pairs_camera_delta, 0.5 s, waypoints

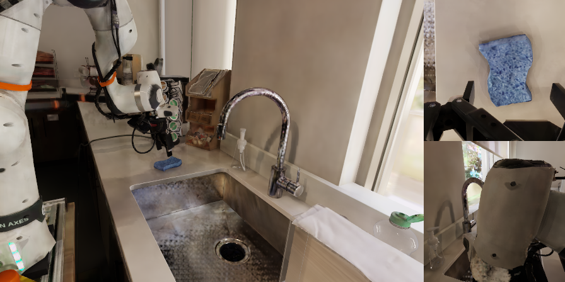R -200 51 1052, 12 89 43, -62 -28 74, 88. Camera 454, 5 -95 -31

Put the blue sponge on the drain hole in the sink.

position x=+8 y=+49 z=+28 rotation rx=+0.2 ry=-0.1 rz=-0.5
